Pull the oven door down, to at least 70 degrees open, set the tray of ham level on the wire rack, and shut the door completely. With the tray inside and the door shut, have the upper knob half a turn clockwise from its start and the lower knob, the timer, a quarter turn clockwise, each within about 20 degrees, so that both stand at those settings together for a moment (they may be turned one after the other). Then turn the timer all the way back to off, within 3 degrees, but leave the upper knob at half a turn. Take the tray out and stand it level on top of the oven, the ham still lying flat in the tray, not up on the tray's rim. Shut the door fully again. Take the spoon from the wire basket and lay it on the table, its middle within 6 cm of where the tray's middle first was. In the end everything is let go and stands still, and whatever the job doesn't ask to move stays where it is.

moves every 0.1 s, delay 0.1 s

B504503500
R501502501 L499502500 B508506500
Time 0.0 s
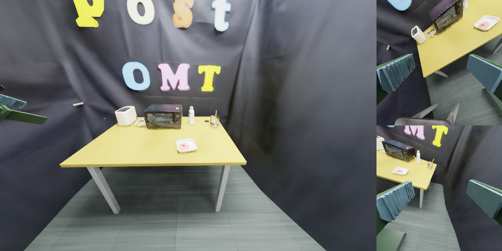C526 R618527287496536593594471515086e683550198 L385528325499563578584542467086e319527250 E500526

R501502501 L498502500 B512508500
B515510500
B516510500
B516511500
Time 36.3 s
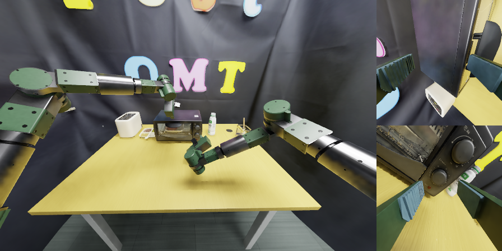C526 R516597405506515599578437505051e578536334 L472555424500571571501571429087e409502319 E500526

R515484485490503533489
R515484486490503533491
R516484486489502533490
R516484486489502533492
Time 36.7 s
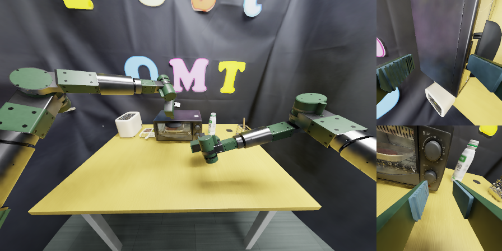C526 R523590399499532595598484507037e599533334 L472555424500571571501571429087e409502319 E500526

R516484487490503531491
R515485487490503530492
R511489490493502523494
R509493494496502514495e523500492
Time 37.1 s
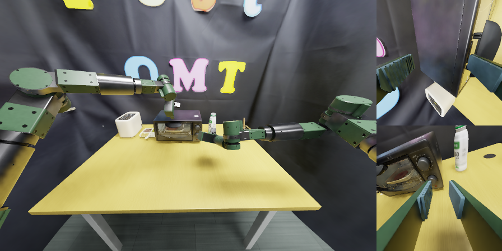C526 R529582393485541590595530502026e620534331 L472555424500571571501571429087e409502319 E500526

R504496497498501507500e510497496
hold
hold
hold
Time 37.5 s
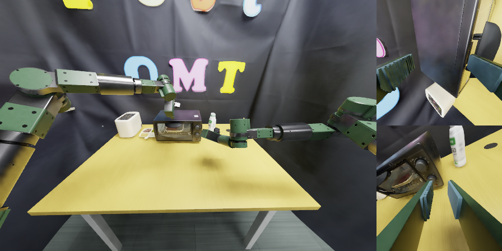C526 R530583391482543588592539500023e625535329 L472555424500571571501571429087e409503320 E500526

hold
L501512503
L501523506500501500500
L501524506
L500521506
L500515501
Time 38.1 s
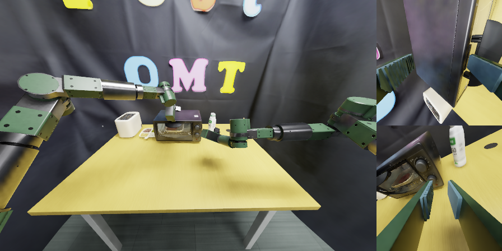C526 R530582391482543588592539500023e625535329 L473562426501571570500570429087e409505321 E500526

L500510496501500500500
L500507487
L500506480502500500500
L500512469503500500500
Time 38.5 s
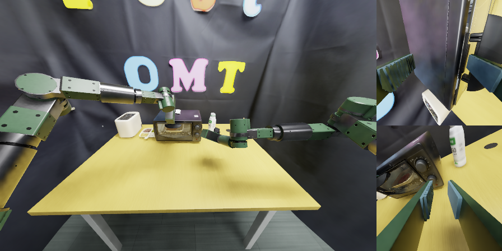C526 R530582391482543588592539500023e625535329 L473566422501568573500573432085e406503320 E500526

L500517461504500500500
L499523462504500500500
L499527465504500500500
L499532469504500500500
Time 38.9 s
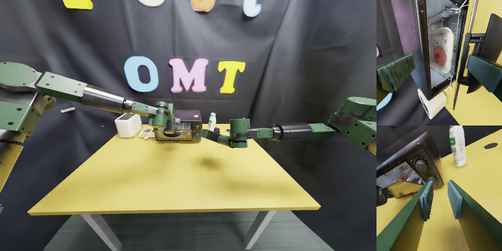C526 R530582391482543588592539500023e625535329 L473574407501565576501576435085e402500318 E500526

L499536472504501501500
L500540478504501501500
L500542483504500500500
L500534489503500500500
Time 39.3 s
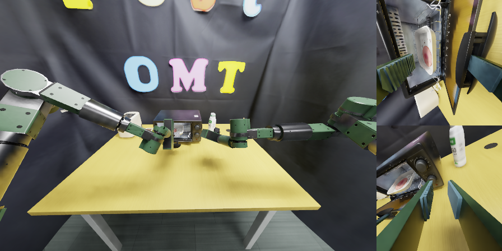C526 R530582391482543588592539500023e625535329 L473590397500559581501581441085e403504320 E500526

L500525494
L500513497
L500505498
hold
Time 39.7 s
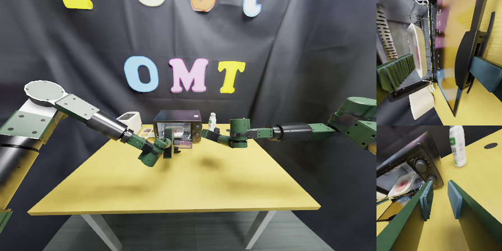C526 R530582391482543588592539500023e625535329 L473598395500557582500582443085e404509324 E500526

hold
hold
L499494490
L499487480
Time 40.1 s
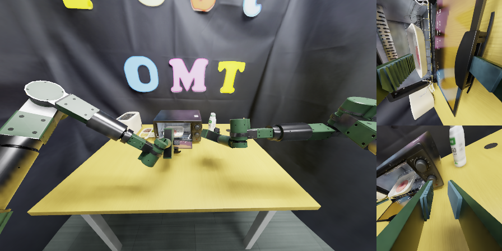C526 R530582391482543588592539500023e624535330 L472598394500558582500582442085e403509324 E500526

R489502505 L473489483
R477503509 L446493489
R457504515 L435499498
R443506520 L433503504
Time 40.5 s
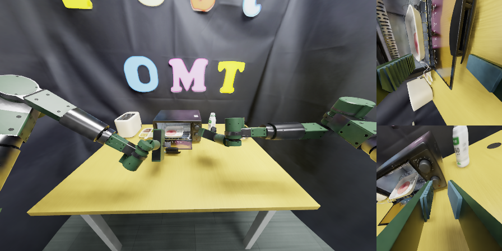C526 R521582396482543589592539499023e615536332 L454596387500559581500581441085e386507319 E500526

R437506520 L435509512
R438506521e439504506 L440513519501500500500
R454505515e454501502 L457511515
R470503508 L471507510
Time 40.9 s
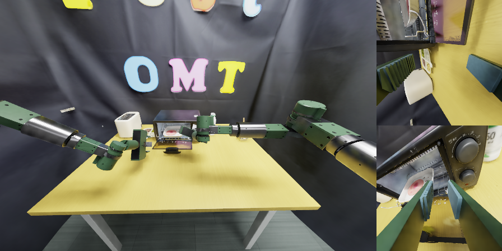C526 R494584404480543588592540501023e594539336 L429600393499558582500582442085e363513314 E500526

R486502504 L487503505
R496501500 L497501501
hold
hold
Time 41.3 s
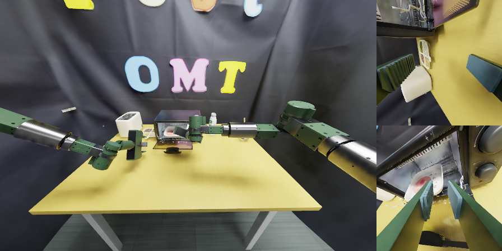C526 R492585405481543588592540501023e588539336 L427600394500558582500582442085e358516313 E500526

R500504512
R499508523
R498513531
R497517537
R495517532
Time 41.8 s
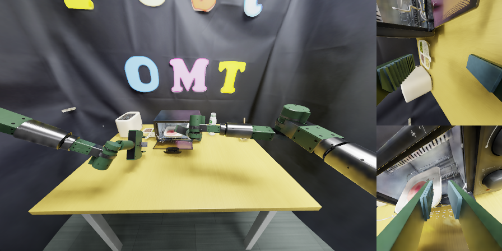C526 R492589419481543589592540500023e586544336 L427600394500558582500582442085e358516313 E500526

R494516526
R495512518e487505499
R496509512e490502499
R497504506
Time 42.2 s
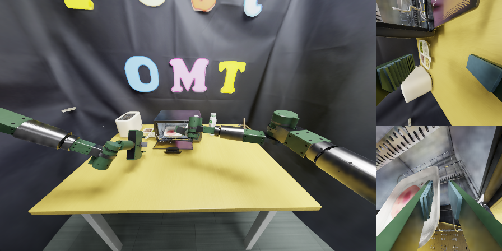C526 R491595427482543588592540500023e582548337 L427600394500558582500582442085e358516313 E500526

hold
hold
hold
R500500500500500500477
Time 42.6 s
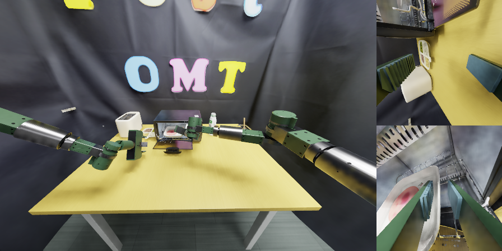C526 R490595428482543588592540500023e581548336 L427600394500558582500582442085e358516313 E500526

R500500500500501500477
R500500500500501500493
hold
hold
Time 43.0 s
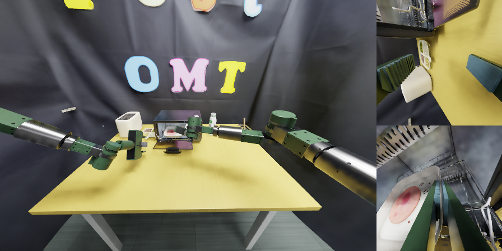C526 R490595428482543589592539500004e581547336 L427600394500558582500582442085e358516313 E500526

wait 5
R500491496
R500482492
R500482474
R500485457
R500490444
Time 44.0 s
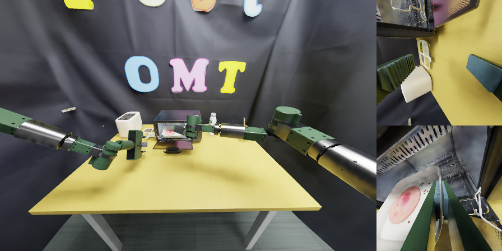C526 R489590418481543588592540500004e582543336 L427600394500558582500582442085e358516313 E500526

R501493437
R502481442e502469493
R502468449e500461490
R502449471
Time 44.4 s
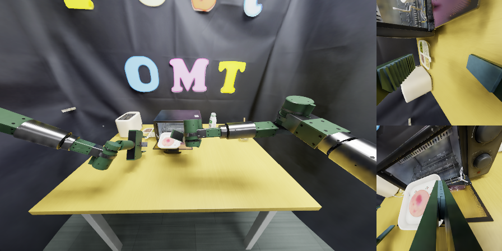C526 R490581391482543588592540500000e584532334 L427600394500558582500582442085e358516313 E500526

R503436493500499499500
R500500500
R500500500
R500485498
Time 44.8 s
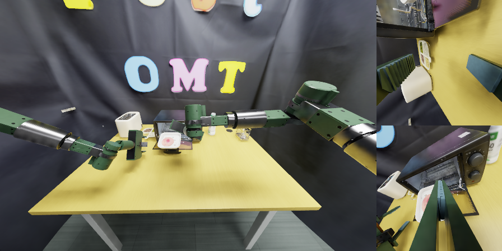C526 R491570389482543588592539500000e586523331 L427600394500558582500582442085e358516313 E500526

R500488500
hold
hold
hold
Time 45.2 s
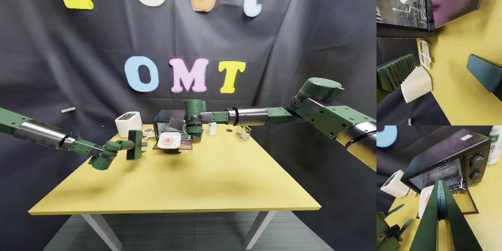C526 R489566388481543588592540501000e586522331 L427600394500557582500582443085e358516313 E500526

R500506503500499500514
R500511506501499500513
R501514508501499499522
R501516508501499499517
R500517508501499500522
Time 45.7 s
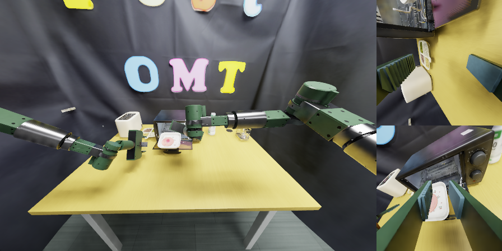C526 R490572391480542589592539502031e586525332 L427600394500557582500582443085e358516313 E500526

R500517508501499500518
R501517508501499500522
R500517508501498500517
R500515508501498500516
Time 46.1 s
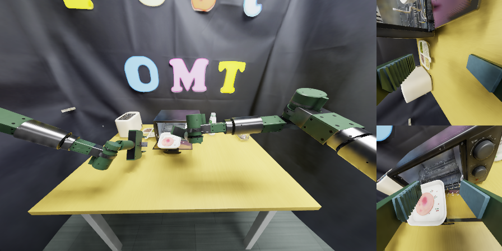C526 R490578394478541589592539505064e587529333 L427600394500557582500582443085e358516313 E500526

R501512507501499500512
R501506503
hold
hold
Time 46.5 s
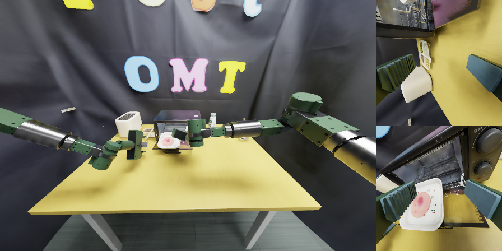C526 R490582397477540589592539506078e588532334 L427600394500557582500582443085e358516313 E500526

hold
R498506502501500500486
R496512503501500500486
R496516503501500500477
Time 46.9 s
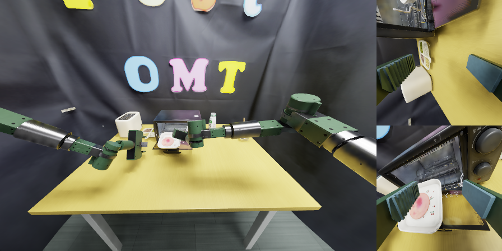C526 R491584398478539590592539506066e587534335 L427600394500557582500582443085e358516313 E500526

R495518503501500501481
R495520503501500501476
R495520504502500500480
R494518504501500500487
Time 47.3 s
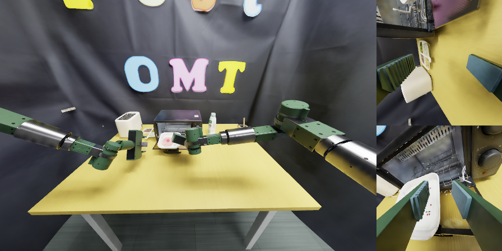C526 R489591400478537590592540506034e585539336 L427600394500557582500582443085e358516313 E500526

R493517503500500500492
R494514502500500500495
R495512502
R497506501
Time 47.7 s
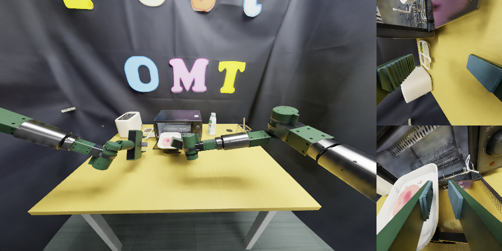C526 R486598401478536591592540507024e582544336 L427600394500557582500582443085e358516313 E500526

hold
hold
hold
R500500500500500500477
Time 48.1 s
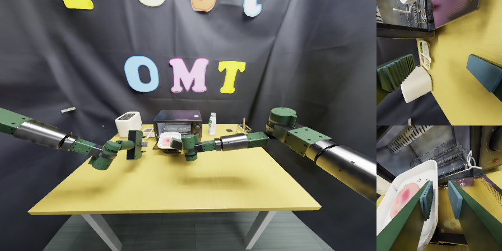C526 R486599401478536590592540506024e581545336 L427600394500557582500582443085e358516313 E500526

R500500500500500500477
R500500500500500500493
hold
hold
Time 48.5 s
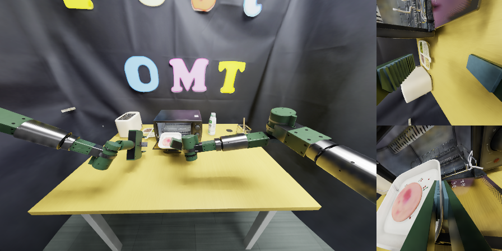C526 R486599401477536590591540507004e581544336 L427600394500557582500582443085e358516313 E500526

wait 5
R500491498
R500482497
R499474485492500499497
R498468472485499499497
R502454475487499500497
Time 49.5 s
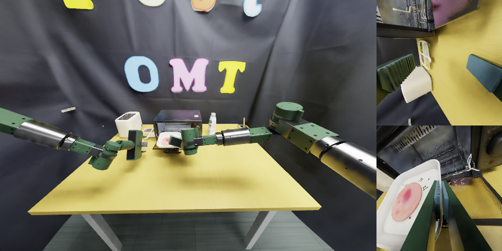C526 R485592395477545586592539504004e582538335 L427600394500557582500582443085e358516313 E500526

R507442482491500500497
R511437491496500500497
R513436498e517457484
R513450522e514471488
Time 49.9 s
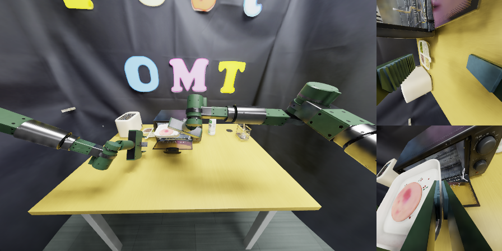C526 R488569388477555580593538501004e587524331 L427600394500558582500582442085e358516313 E500526

R512463543
R510485555
R506499562
R504505563
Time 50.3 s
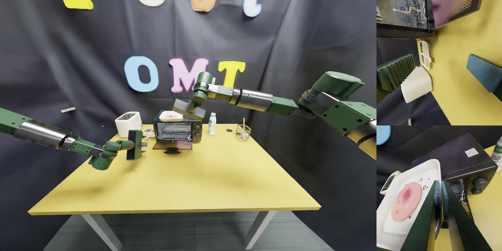C526 R493555408477554581592538501004e590519329 L427600394500557582500582443085e358516313 E500526

R504506562
R504507559e476513503
R503508555e470512501
R501513534
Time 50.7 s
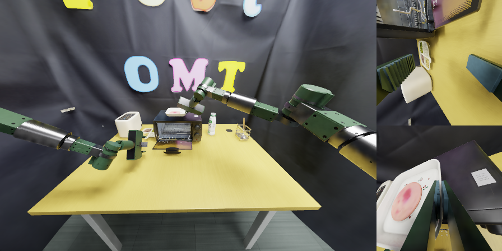C526 R496558436478554581593538500004e583527332 L427600394500557582500582443085e358516313 E500526

R499521515
R499518505
R500514501
R500507500
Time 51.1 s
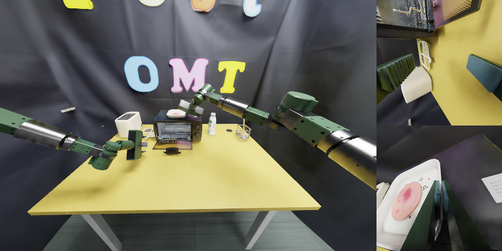C526 R495565442477555581592539500004e578531333 L427600394500557582500582443085e358516313 E500526

R499502500
hold
hold
R500500500500500500519
R500500500500500500519
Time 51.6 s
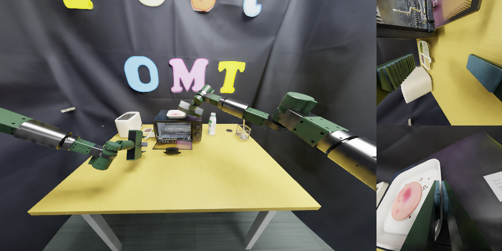C526 R495565442477554581592539500009e578532333 L427600394500557582500582443085e358516313 E500526

R500500500500500500509
hold
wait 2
R502495493
R504491486
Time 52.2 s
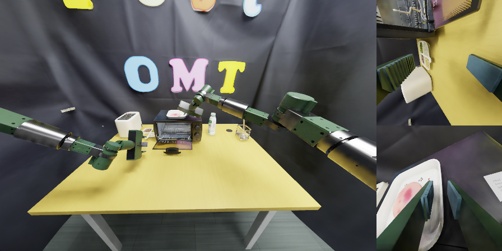C526 R494565441476554581592539501022e580530333 L427600394500557582500582443085e359516313 E500526

R506486478 L511500500
R508482471 L522500500
R508485464 L538500500
R506489459 L550501500
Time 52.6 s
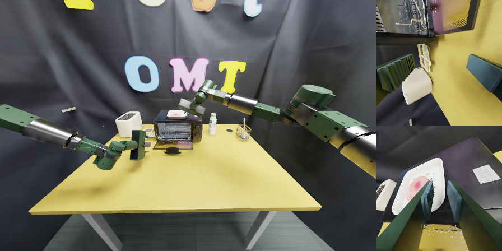C526 R496559428476554581592540501022e587525332 L435600394500557582500582443085e366515317 E500526

R504492469 L541501499
R503495480 L528501499
R502498491 L513500500
R501499498e501494497 L503501500
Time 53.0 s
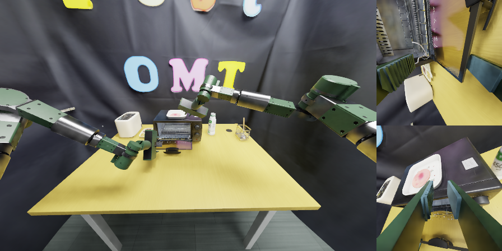C526 R498557418476554581592539501022e593520330 L448600394500557582499582443085e379513322 E500526

Re500495498
hold
hold
hold
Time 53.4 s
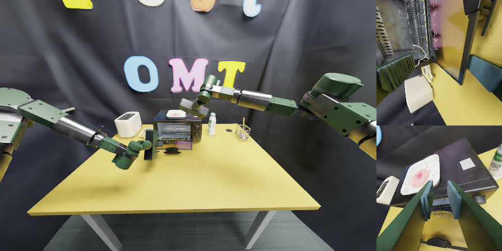C526 R499557418477554581592539500022e595519330 L449600394501557582499582443085e379512321 E500526

R510502502500500499500 L500490502
R520503504500500498500 L500480504
R538506507502501496506 L500468509
R552508509503502495506 L500460514
R559509511502503494506 L500457521
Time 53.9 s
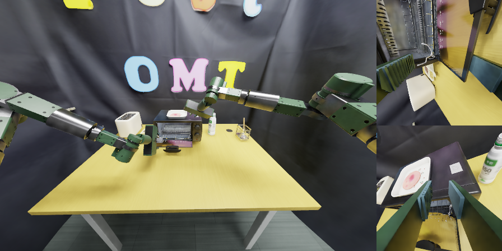C526 R509559420479554582594535501027e602519329 L449592396500559581500581441087e379508318 E500526

R562509511502503494500 L500460525
R563509511503502494506e539494487 L500465531
R564510511503502493505e538493486 L500470535
R563509511502503493506 L500476538
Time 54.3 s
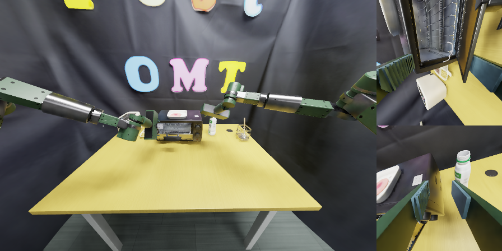C526 R536563425488552585597526498036e619518325 L449576408500559581500581441087e380501314 E500526

R563509511502503494505 L500482540
R562509510503502494506 L500489532
R564509511503502494505 L501494523
R563510511502502494506 L501497512
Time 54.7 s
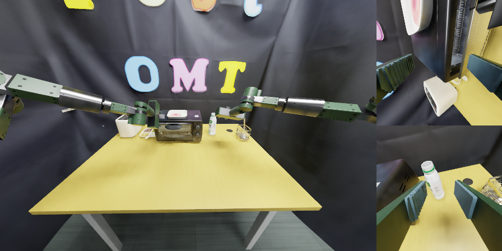C526 R563567430496549587599516496045e634519320 L449568423501558582500582442087e385501315 E500526

R563510510502503494505e527501484 L501500502
R563510510503503494506e525501484
R562509510503502494505
R559509510502502494505
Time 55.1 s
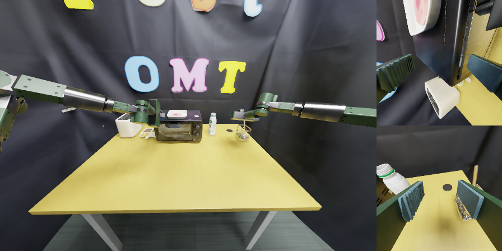C526 R590571435503546589600507493054e646520313 L449567425501557582500582443087e386501316 E500526

R556509509502503495500
R541506506502502497500
R527505504501501497500
R513502502
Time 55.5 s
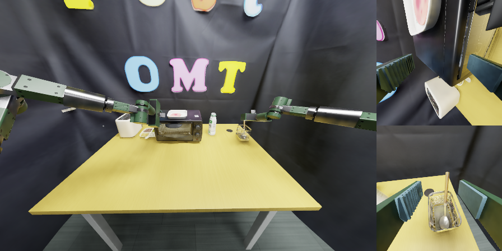C526 R611573438509542590599501490058e654523308 L449567425501557582500582443087e386501316 E500526

R503500500
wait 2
L500500501
L500500502
hold
L500500502
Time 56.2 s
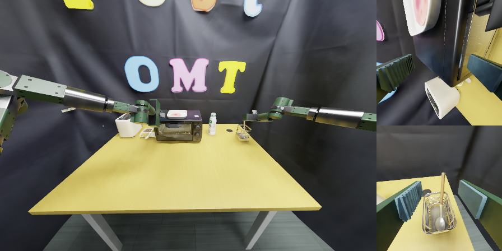C526 R613574439509542590599500490058e654523308 L449568425501557582500582443087e386501316 E500526

L500500503
L500500502
L500500502
L500500503
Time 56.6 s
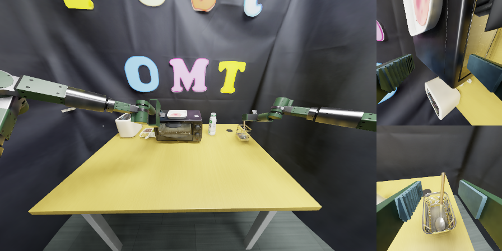C526 R613574439509542590599500490058e654523308 L449568426501557582500582443087e386502317 E500526

L500500502
L500500500
hold
L499499500
L500499500
R502505507500502500500 L500494492
R503510513500504500500 L500489484
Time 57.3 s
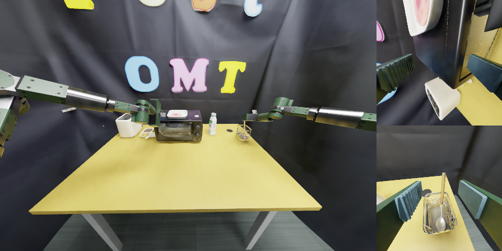C526 R613574439510542590599500489058e654524309 L449568426501558582500582442087e386501316 E500526

R505518521500507500488 L491479472
R508524529500510500488 L483472462
R507522527500506500494 L473471464
R503516523500502500500 L465474468
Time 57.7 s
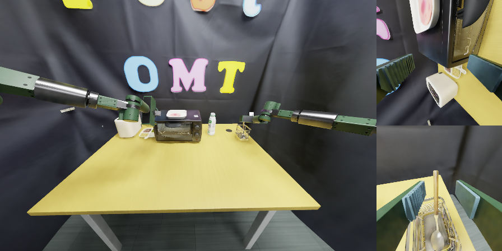C526 R615583451520542588598500478047e645529317 L443558411501558582500582442087e376495307 E500526

R503511518 L472480477
R502509513 L482487486
R500504507 L492494493
L498498498
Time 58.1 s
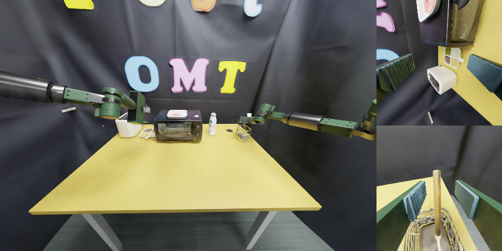C526 R618586456521542588597499477046e642533321 L433552404500557582500582443087e367492299 E500526

hold
hold
hold
R500500500500500500460
R500500500500500500460
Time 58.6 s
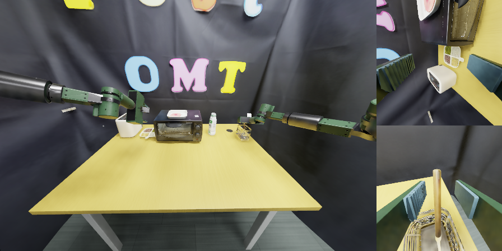C526 R619586456521542588597499477038e641533321 L434552404500557582500582443087e366492299 E500526

R500500500500500500471
R500500500500500500490
R500500500500500500490
R500500500500500500490
